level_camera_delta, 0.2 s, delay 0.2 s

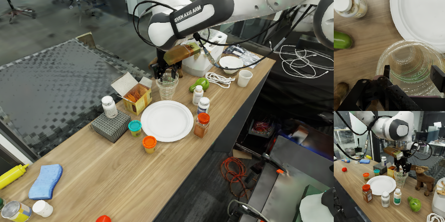R 1 525 640, 2 100 -2, -81 1 -58, 58. Camera 644, 0 75 66, 100 0 0

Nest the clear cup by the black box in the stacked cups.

R498512503502500502500
